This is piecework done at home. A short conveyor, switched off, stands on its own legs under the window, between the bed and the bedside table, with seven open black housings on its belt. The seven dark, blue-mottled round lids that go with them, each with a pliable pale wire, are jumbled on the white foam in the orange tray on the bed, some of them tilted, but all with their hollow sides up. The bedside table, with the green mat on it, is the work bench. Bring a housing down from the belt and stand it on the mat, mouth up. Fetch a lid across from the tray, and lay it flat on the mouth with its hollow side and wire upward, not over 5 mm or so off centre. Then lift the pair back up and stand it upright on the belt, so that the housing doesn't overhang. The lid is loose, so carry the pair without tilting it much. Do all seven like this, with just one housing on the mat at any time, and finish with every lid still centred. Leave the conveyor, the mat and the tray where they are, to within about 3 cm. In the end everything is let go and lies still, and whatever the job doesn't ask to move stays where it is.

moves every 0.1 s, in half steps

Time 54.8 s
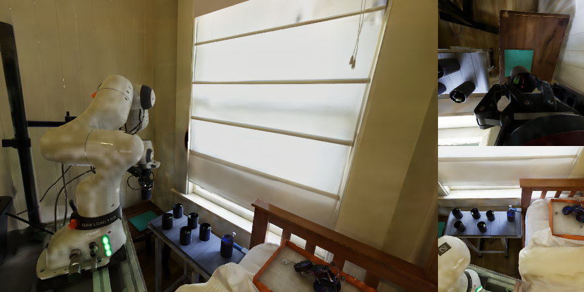C513 R389652522500600502422499562062e404500447

R473674542
R491670530
R500644525
R501620525
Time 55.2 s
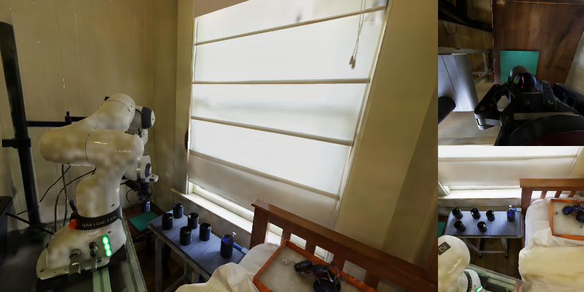C513 R386677523501600499422501562062e401522454

R502590527
R504572526
R503554524
R505542522
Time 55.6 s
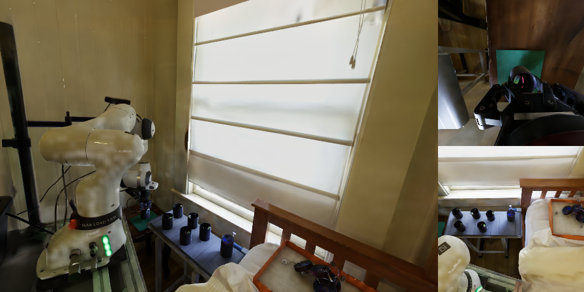C513 R386689524501600499422501562062e401534455

R506532519
R507526517
R507520515
R509516514
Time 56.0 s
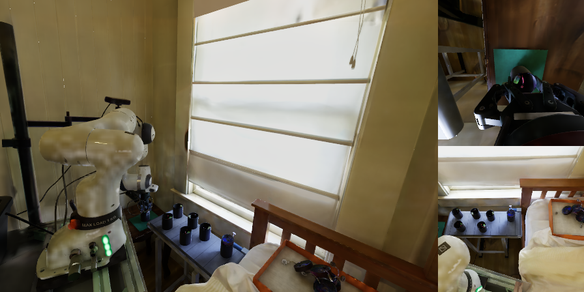C513 R386694525501600499422501562062e400539455

R508512512
R508508512
R510504512
R509502510
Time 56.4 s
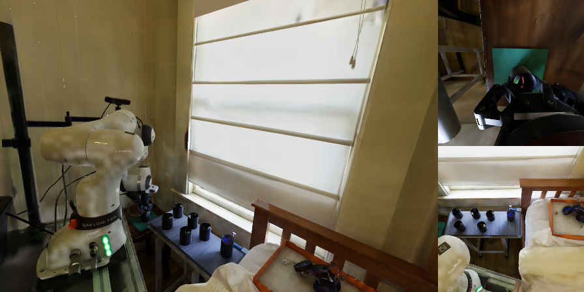C513 R386695526500600500422500562062e400541455

R509502508
R510500505
R510502505498502501524
R508502506498502501524
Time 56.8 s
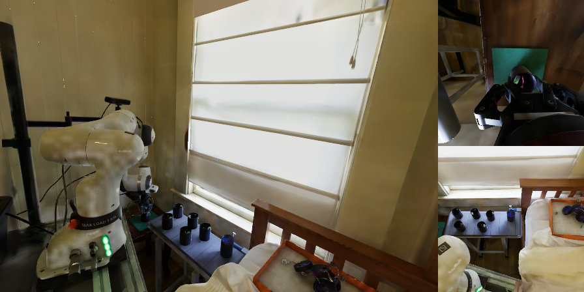C513 R386696526500600500422500562065e401541455

R508502506498502501524
R504500501498502501516
R499498496498500501508
R492496494
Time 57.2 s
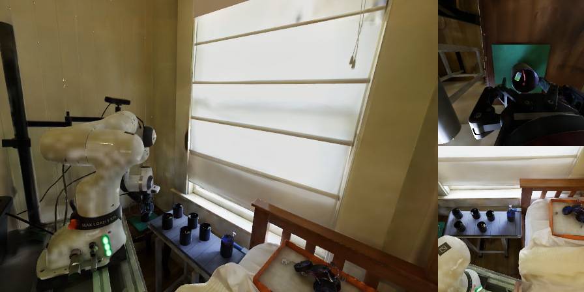C513 R388696527500600500423500564085e402542455

R492494494
R494494495
R499494498
R503494497
